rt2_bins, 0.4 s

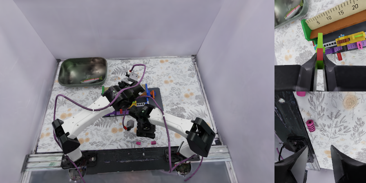R 117 -125 89, -18 0 -98, 98 -11 -18, 48. L 297 48 257, 74 14 -66, -21 -88 -42, 8. Camera -81 -27 966, 48 -3 -88, -4 -100 1

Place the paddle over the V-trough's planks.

0 112 129 119 103 115 153 124 142 103 107 90 130 159 255
